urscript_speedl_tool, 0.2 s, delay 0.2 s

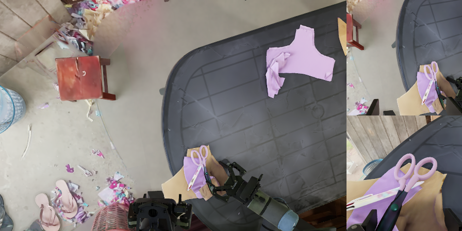R 368 941 -285, -69 56 46, 67 25 70, 88. L 125 670 -261, 28 93 23, 96 -29 1, 87. Camera 956, 22 97 -7, 97 -22 0

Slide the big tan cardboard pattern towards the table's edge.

speedl(in_tool([0.000, 0.000, 0.000, 0.00, 0.00, 0.00]), a=5) # right
rq_move(0) # right
speedl(in_tool([-0.101, -0.119, 0.142, -0.73, -0.04, -0.20]), a=5) # left
rq_move(0) # left
